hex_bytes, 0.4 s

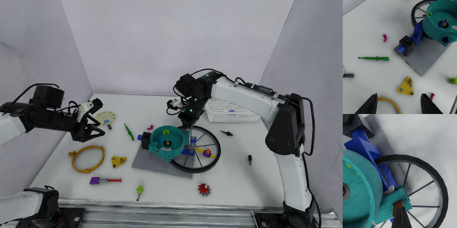R 72 500 498, -21 96 18, 60 -2 80, 0. L -263 455 428, 60 67 43, 57 1 -82, 48. Camera 666, 2 66 75, 100 -2 0

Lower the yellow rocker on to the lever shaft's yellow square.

8157F973F7E47FE813FFF8008008008008008007ED
